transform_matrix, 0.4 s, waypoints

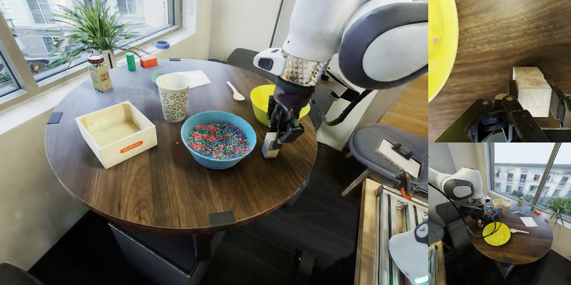R 452 56 49, 0 0 -100, -64 77 0, 30. Camera 403 492 396, 32 -66 -68, -85 -51 9
matrix: -0.766 -0.643 -0.002 0.452 -0.643 0.766 -0.005 0.056 0.004 -0.002 -1.000 0.049; gripper: 0.030

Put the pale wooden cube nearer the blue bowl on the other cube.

matrix: -0.766 -0.643 -0.003 0.450 -0.643 0.766 -0.005 0.056 0.006 -0.002 -1.000 0.049; gripper: 0.006
